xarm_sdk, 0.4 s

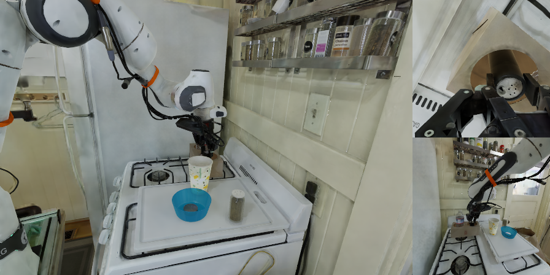R 651 181 143, 16 6 -99, -33 94 0, 38. Camera 245 -545 504, 45 83 -33, 88 -47 4
arm.set_servo_cartesian([651.3, 180.8, 143.0, 179.8, 9.8, -160.5])
arm.set_gripper_position(375)

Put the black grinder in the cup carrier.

arm.set_servo_cartesian([652.5, 180.2, 142.7, 179.9, 9.8, -160.4])
arm.set_gripper_position(532)
